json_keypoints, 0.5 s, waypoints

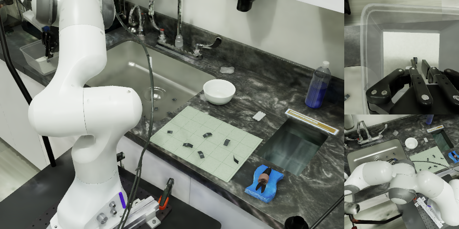R 386 656 40, -26 16 -95, 18 98 12, 19. Camera -439 -544 830, 64 44 -63, 57 -82 1
{"arm": {"points": [417.4, 636.3, 154.1, 382.8, 636.7, 37.5, 389.9, 674.5, 42.0]}}

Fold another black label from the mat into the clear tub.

{"arm": {"points": [438.5, 597.8, 219.3, 403.5, 596.9, 102.6, 411.2, 637.7, 107.5]}}
